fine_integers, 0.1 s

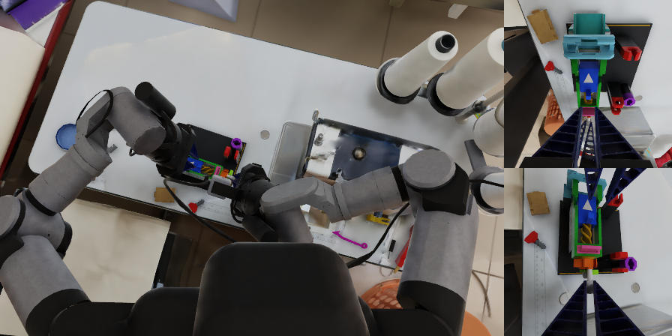R 311 41 109, 39 44 -81, 91 -30 28, 11. L 346 137 149, -7 -23 -97, 95 -32 1, 19. Camera 145 -1 1159, 18 0 -98, 0 -100 0
31107,4052,10887,-22702,-17935,-9248,1058,34650,13739,14933,24197,17386,-2861,1875

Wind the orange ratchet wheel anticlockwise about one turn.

30747,4175,10691,-22635,-17963,-9111,2396,34641,13744,14922,24193,17404,-2878,1979
